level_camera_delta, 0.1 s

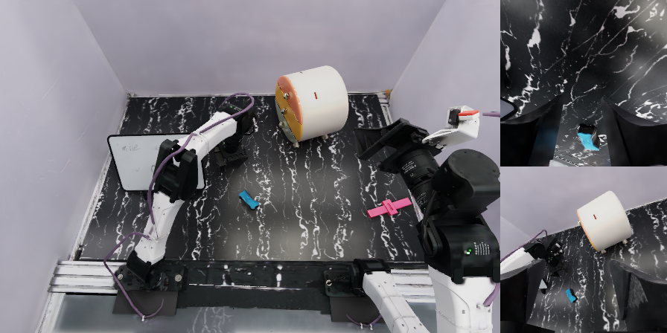R 254 446 330, -13 10 99, 88 46 7, 87. L -90 830 486, -26 96 9, 88 20 42, 53. Camera 865, -2 87 50, 100 2 0

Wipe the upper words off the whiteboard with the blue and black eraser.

R500500500500500500500 L529478484519489498501
